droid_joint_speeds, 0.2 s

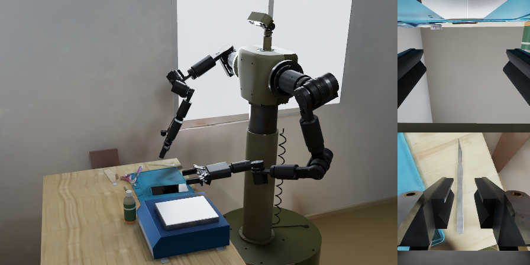R joints -31 90 24 -83 29 105 86, 469 -149 60, 39 -15 -91, -36 -93 -1, 22. L joints -68 -92 145 -86 115 51 75, 448 133 57, 99 -13 -10, 13 99 0, 76. Camera 943 1679 859, -32 -88 -34, -94 34 0

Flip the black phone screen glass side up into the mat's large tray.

[0.03, -0.01, 0.02, -0.05, 0.03, 0.06, 0.00, 0.70, 0.04, 0.01, 0.01, -0.11, -0.02, -0.02, 0.07, 0.00]
